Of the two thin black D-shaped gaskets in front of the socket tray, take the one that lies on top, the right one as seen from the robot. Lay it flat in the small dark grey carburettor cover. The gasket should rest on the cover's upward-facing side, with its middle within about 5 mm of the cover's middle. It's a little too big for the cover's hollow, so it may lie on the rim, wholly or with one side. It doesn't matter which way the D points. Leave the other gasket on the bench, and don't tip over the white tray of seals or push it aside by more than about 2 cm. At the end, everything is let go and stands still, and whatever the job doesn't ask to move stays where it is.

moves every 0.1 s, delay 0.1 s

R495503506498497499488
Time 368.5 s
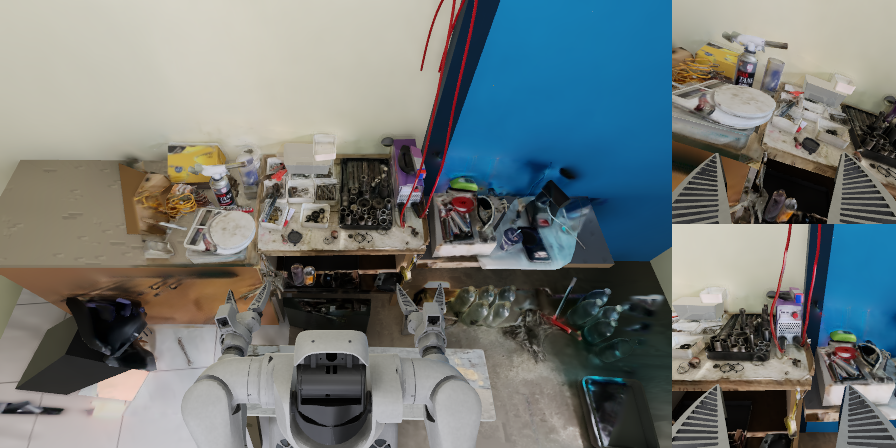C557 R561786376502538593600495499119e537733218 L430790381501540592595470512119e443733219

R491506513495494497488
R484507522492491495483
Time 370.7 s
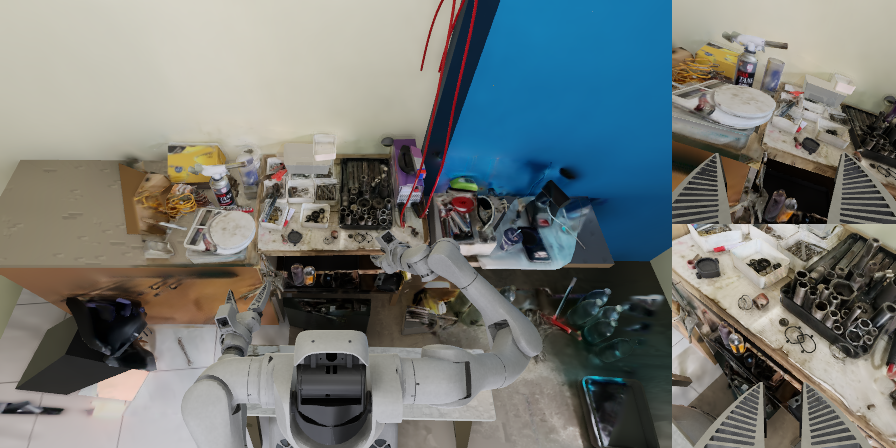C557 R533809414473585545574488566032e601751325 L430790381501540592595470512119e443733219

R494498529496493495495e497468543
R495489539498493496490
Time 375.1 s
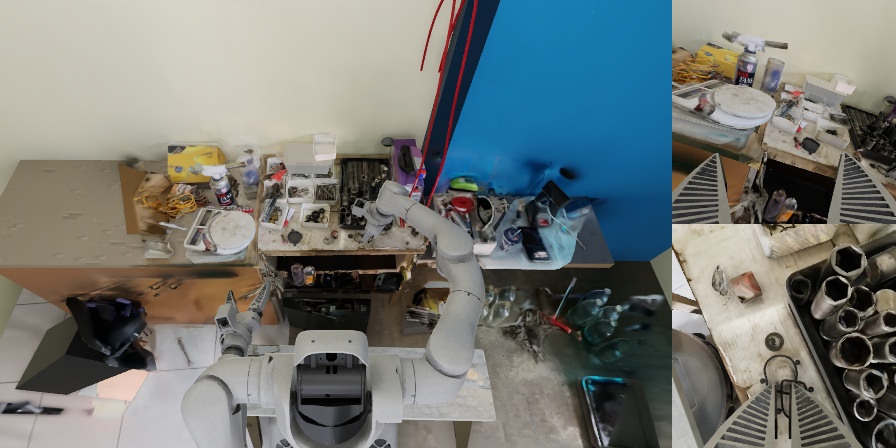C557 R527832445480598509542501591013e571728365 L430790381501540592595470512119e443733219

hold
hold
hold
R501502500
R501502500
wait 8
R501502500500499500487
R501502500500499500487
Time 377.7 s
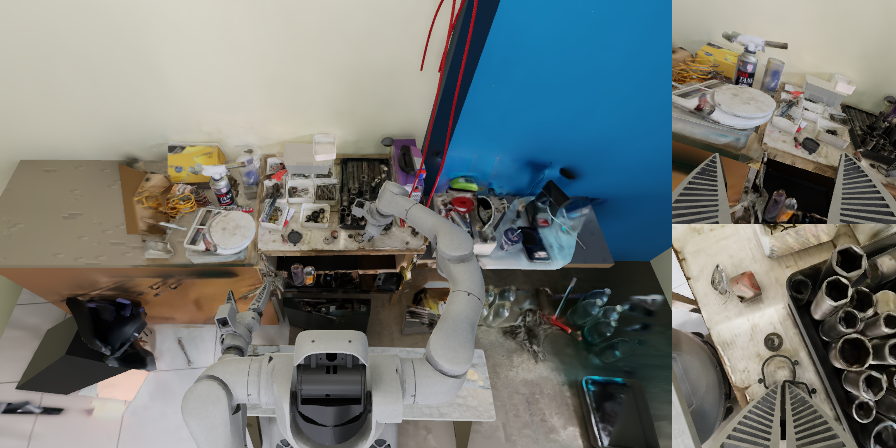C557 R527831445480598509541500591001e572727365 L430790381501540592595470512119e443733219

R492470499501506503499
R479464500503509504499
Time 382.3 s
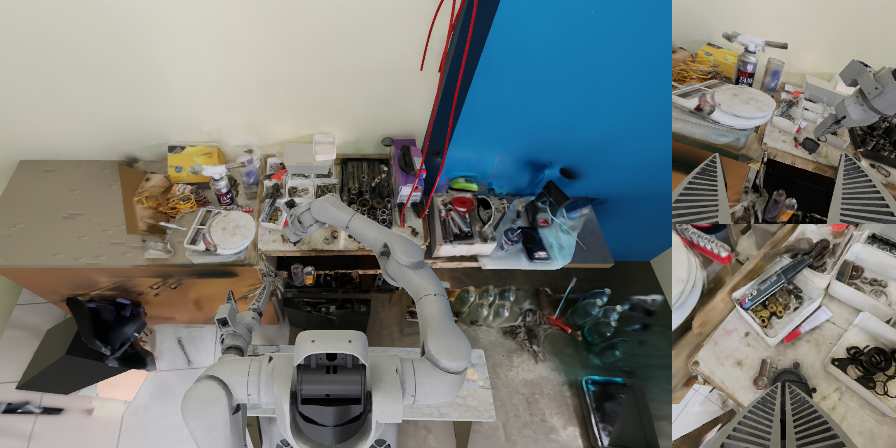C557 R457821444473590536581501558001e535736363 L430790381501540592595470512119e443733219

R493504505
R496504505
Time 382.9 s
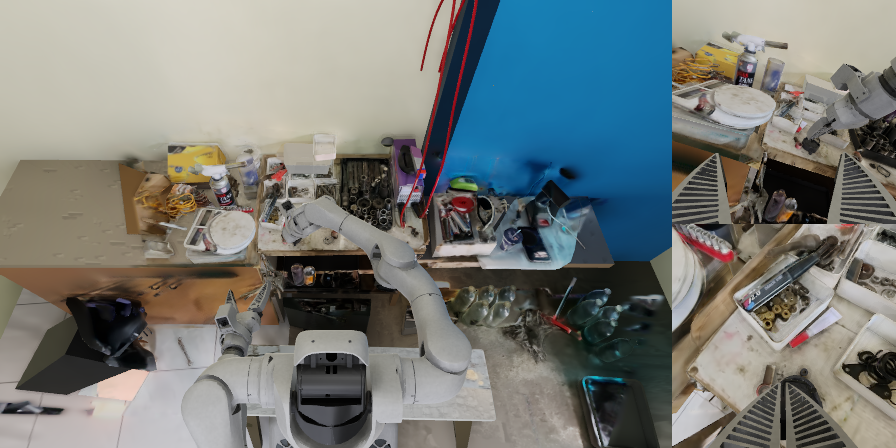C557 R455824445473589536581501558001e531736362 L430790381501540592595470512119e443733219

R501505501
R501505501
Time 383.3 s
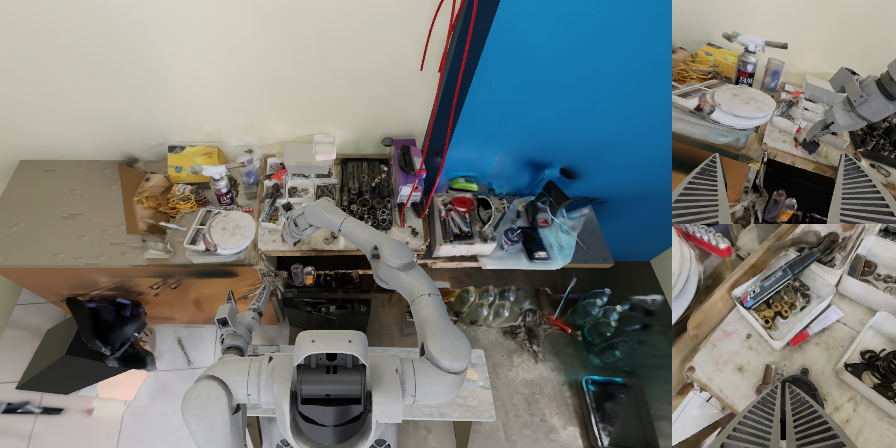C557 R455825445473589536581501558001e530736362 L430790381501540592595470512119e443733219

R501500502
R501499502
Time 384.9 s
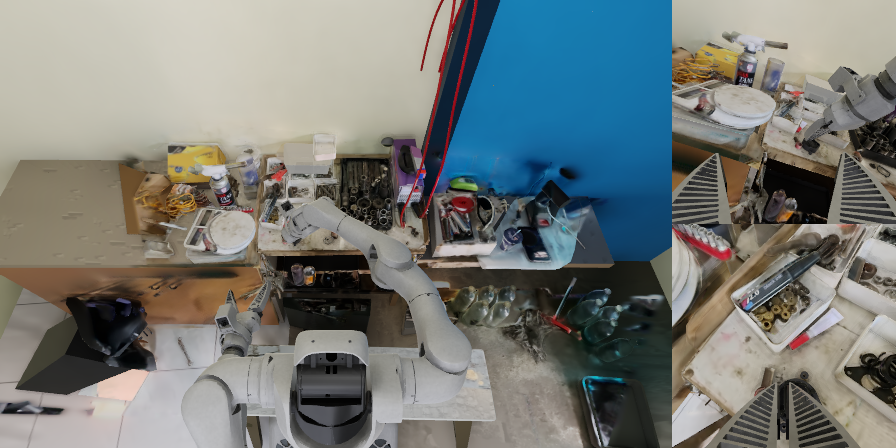C557 R455825446473589537581500558006e529736362 L430790381501540592595470512119e443733219

hold
R498500499
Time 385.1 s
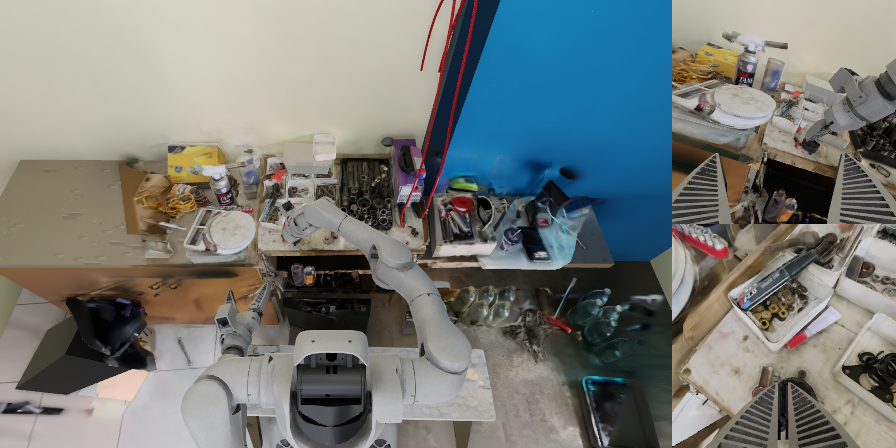C557 R455826446474589536581500558006e530736362 L430790381501540592595470512119e443733219

hold
R499500500500500500507
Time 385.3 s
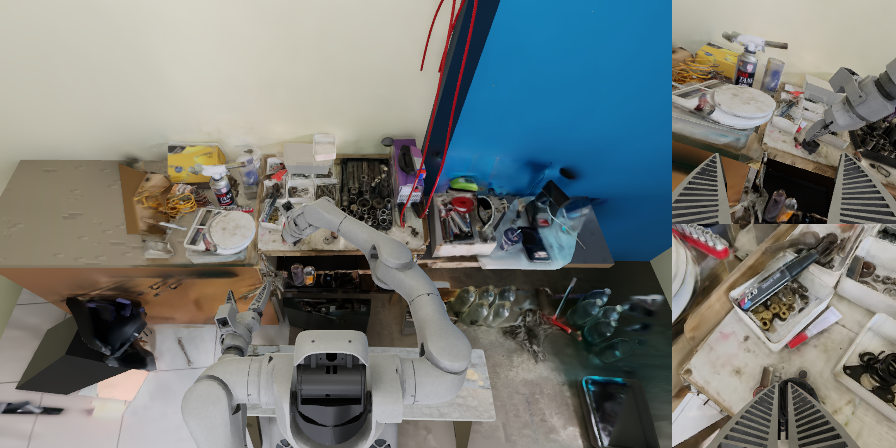C557 R455825446473589536582501558006e529736362 L430790381501540592595470512119e443733219

R500500500500500500507
hold
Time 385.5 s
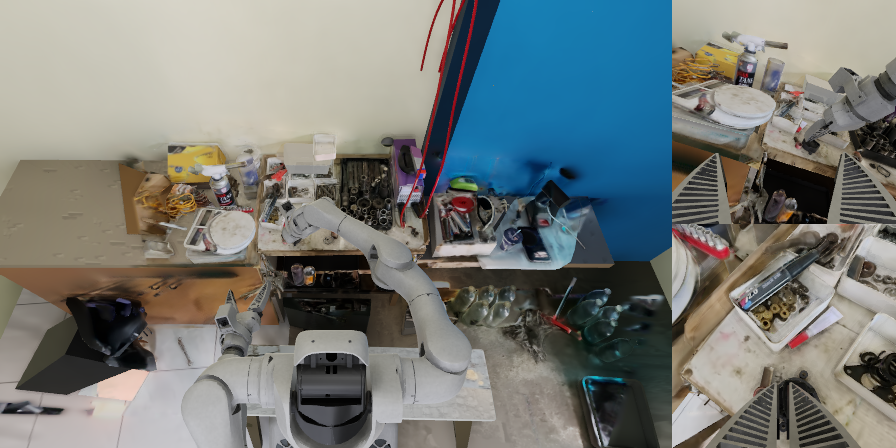C557 R455826446473589536582501558012e529736362 L430790381501540592595470512119e443733219

hold
hold
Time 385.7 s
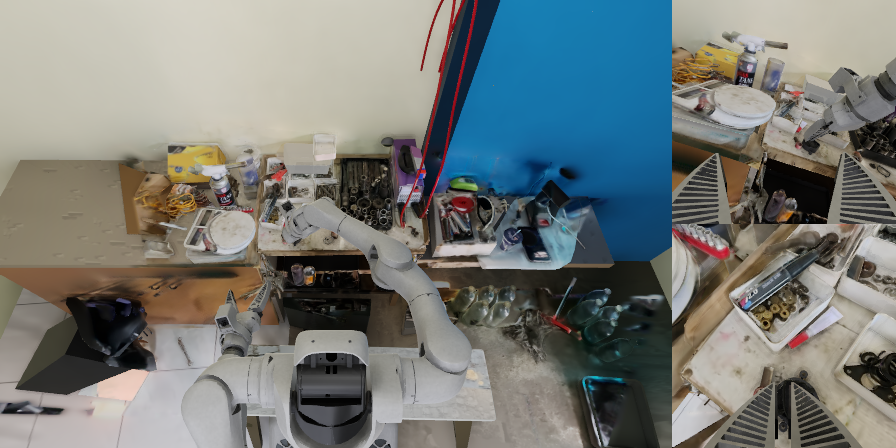C557 R455826446473589536582501558012e530736362 L430790381501540592595470512119e443733219

hold
R500496500
R500491499
R503484498500500499508
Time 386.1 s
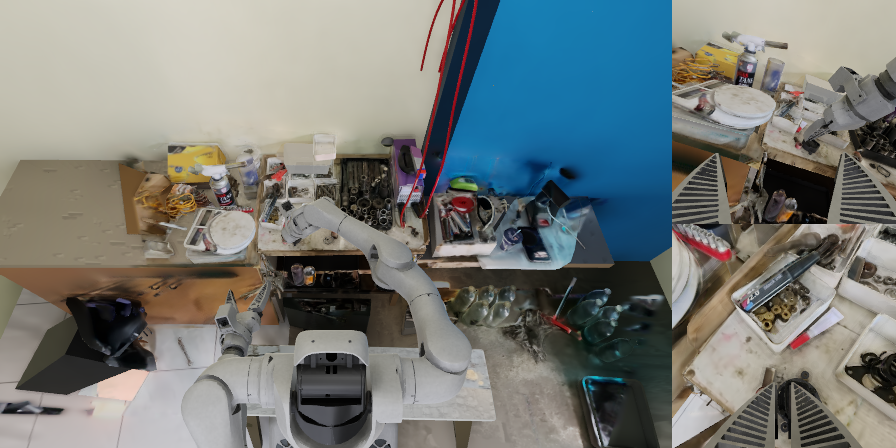C557 R454824446473589536582501558012e530736362 L430790381501540592595470512119e443733219

R506479495500500499508
R511474490500499499516
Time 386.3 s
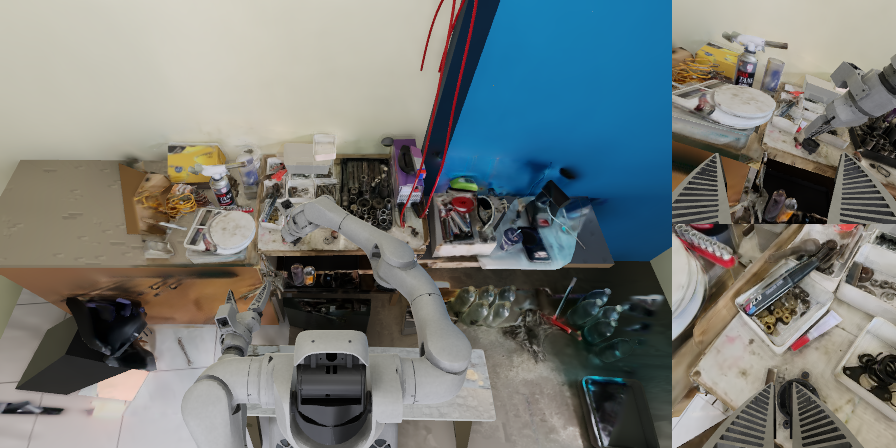C557 R454819445473589536582501557019e532735363 L430790381501540592595470512119e443733219

R516473485500499499513
R518478482500499499519
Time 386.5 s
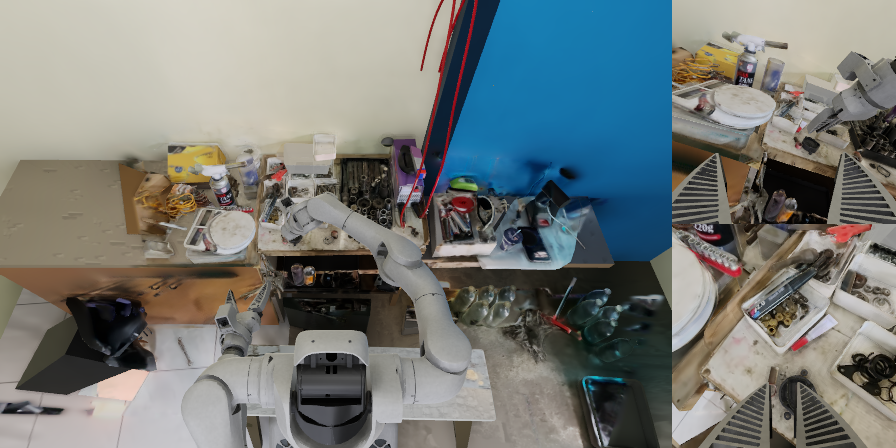C557 R456813442473589536582502558030e537736364 L430790381501540592595470512119e443733219

R518483481500500499514
R516489484500500499519
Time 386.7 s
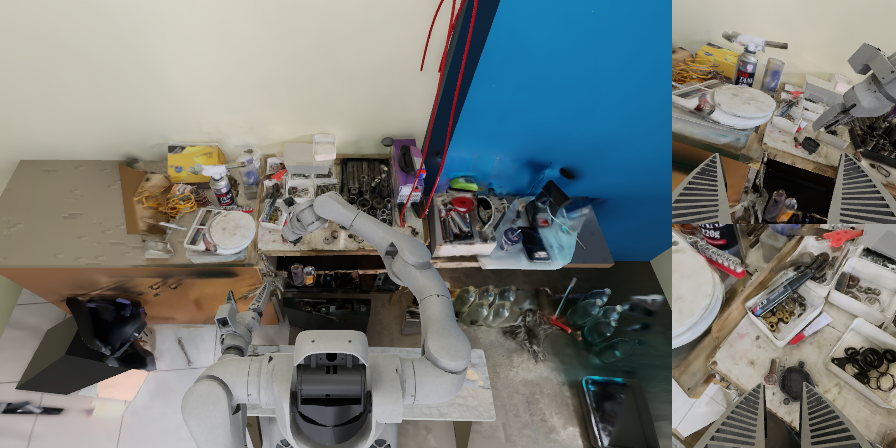C557 R459809438473589536582502557042e542737364 L430790381501540592595470512119e443733219

R513493487500499499514
R508498493500499499508e514493505
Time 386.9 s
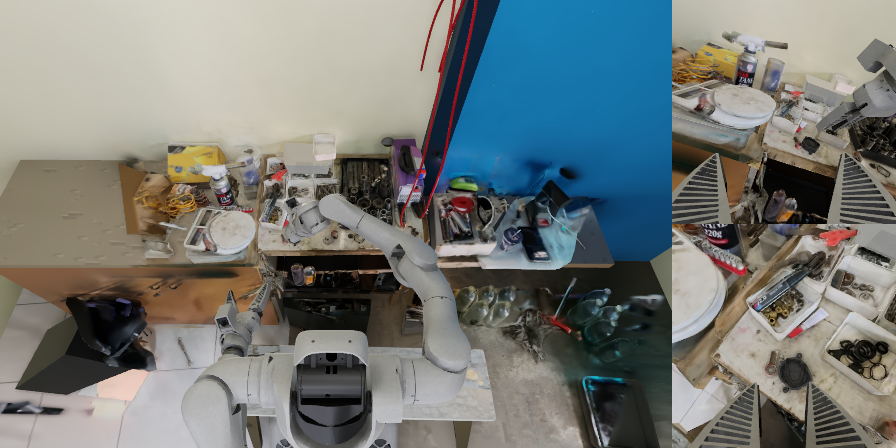C557 R461807436473589536582502557050e544738364 L430790381501540592595470512119e443733219

R504501498e508491505
R502496505
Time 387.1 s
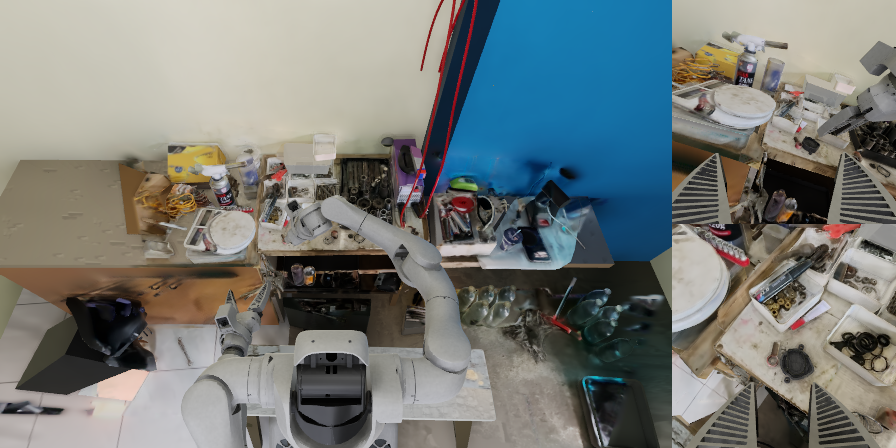C557 R462807435473589536581501558054e547738364 L430790381501540592595470512119e443733219

R501498502
hold
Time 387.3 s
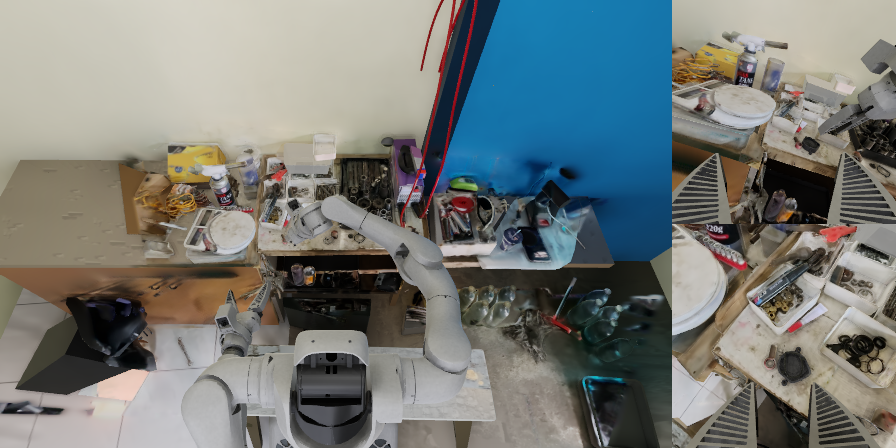C557 R462807435473589536581501558054e547737365 L430790381501540592595470512119e443733219

hold
hold
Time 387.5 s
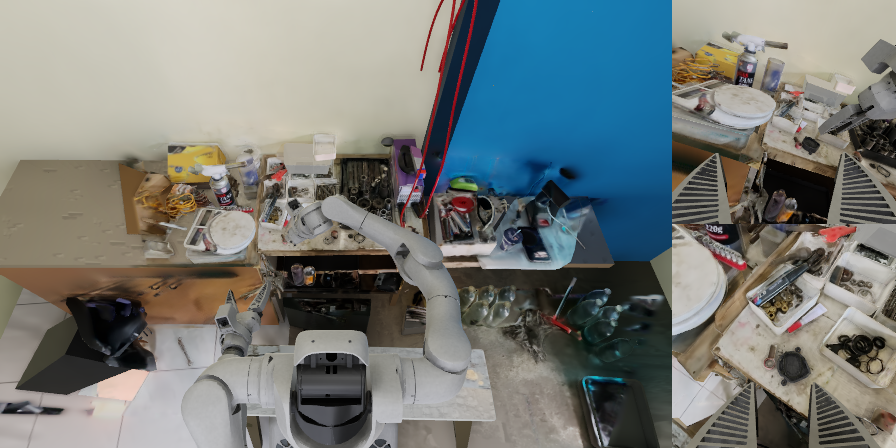C557 R462807435473589536582501558054e548737365 L430790381501540592595470512119e443733219

hold
hold
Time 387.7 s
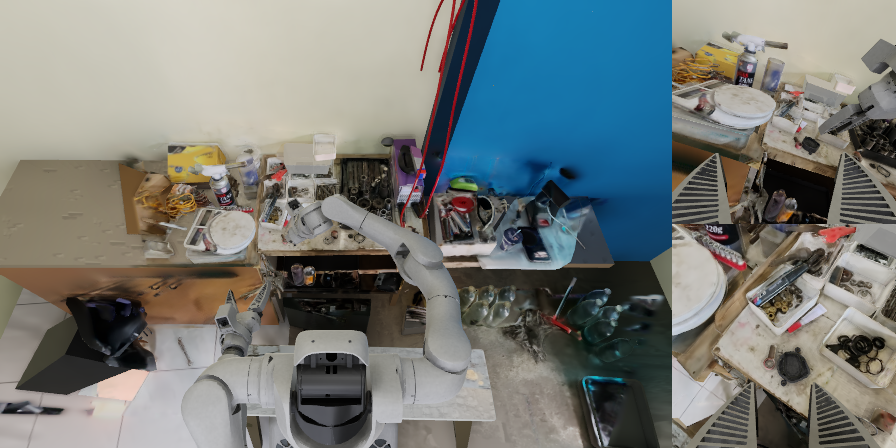C557 R462807435473589536581501558054e548737365 L430790381501540592595470512119e443733219

hold
hold
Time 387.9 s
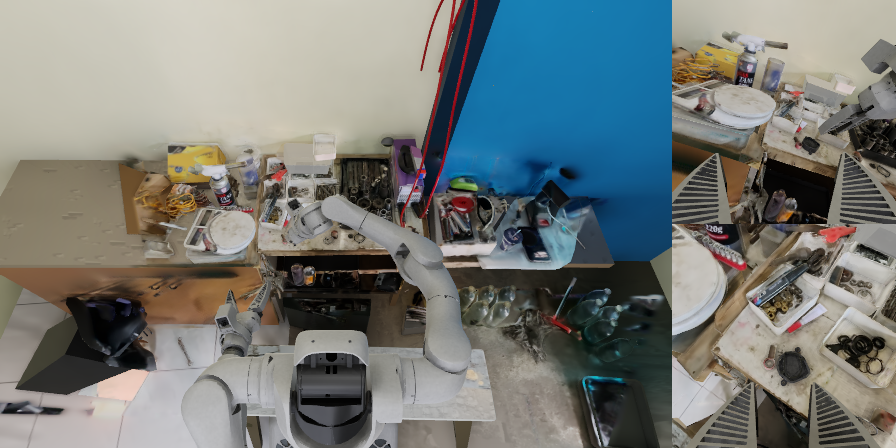C557 R462807435473589536581501558054e548737365 L430790381501540592595470512119e443733219

hold
hold
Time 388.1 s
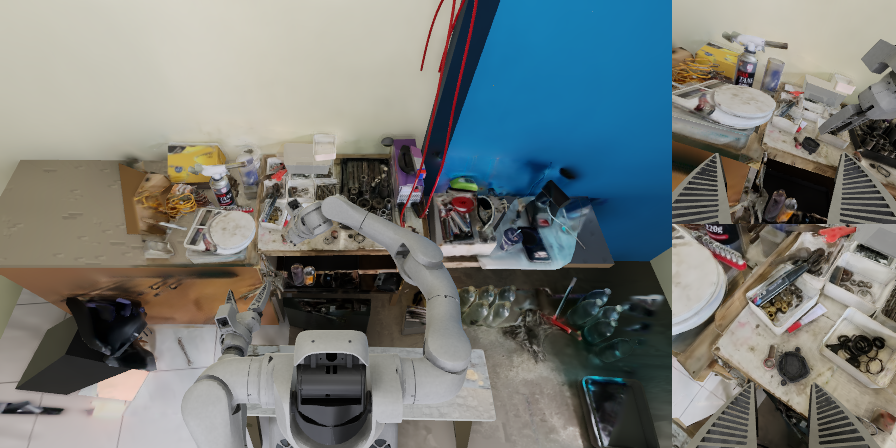C557 R462807435473589536581501558054e548737365 L430790381501540592595470512119e443733219

hold
hold
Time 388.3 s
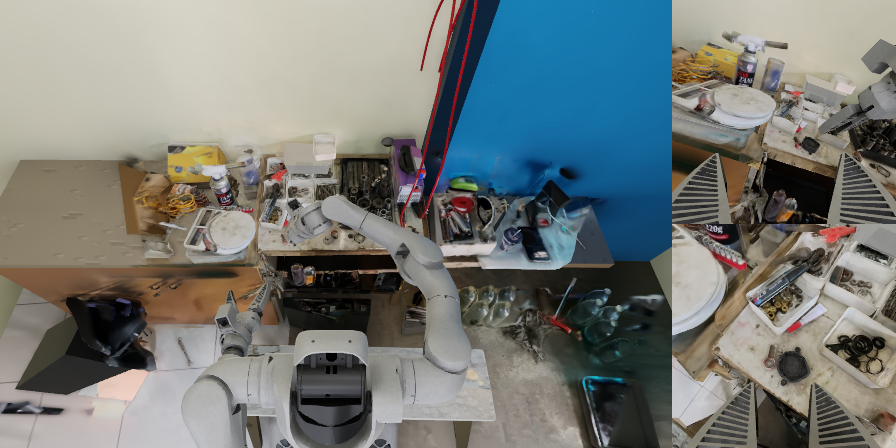C557 R462807435473589536581501558054e548737365 L430790381501540592595470512119e443733219

hold
hold
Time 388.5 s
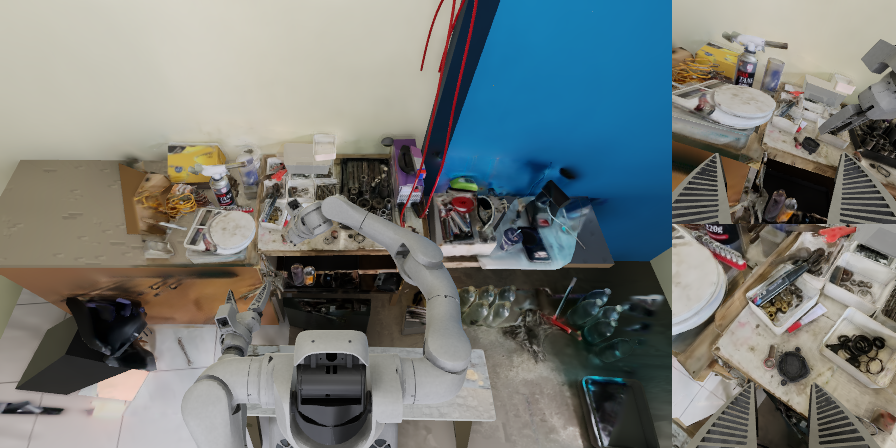C557 R462807435473589536581501558054e548737365 L430790381501540592595470512119e443733219

done
